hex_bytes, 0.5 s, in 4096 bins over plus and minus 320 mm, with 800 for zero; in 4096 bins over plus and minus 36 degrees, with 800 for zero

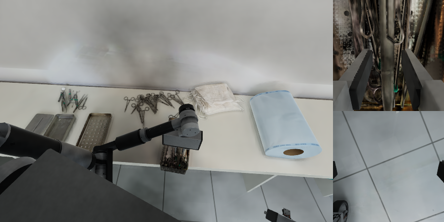R 559 933 97, 14 94 31, 90 1 -43, 82. L 72 681 326, 0 100 0, 99 0 -17, 24. Base. Head 25 50. Camera 723, 1 77 64, 100 -2 0

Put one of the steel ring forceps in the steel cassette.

8008008008008008000077F97F574081A7FD81A74C800800800800800
